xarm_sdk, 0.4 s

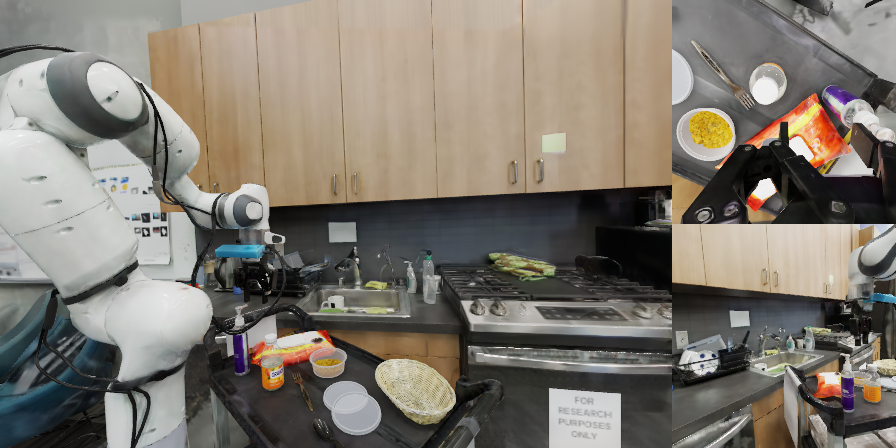R 339 141 244, -4 1 -100, -30 95 2, 60. Camera -176 -538 495, 81 58 -4, 58 -81 -5
arm.set_servo_cartesian([338.5, 140.5, 244.3, 178.7, -2.2, -162.3])
arm.set_gripper_position(580)

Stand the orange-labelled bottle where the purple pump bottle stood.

arm.set_servo_cartesian([338.6, 97.3, 228.7, 179.9, -0.4, -161.8])
arm.set_gripper_position(578)
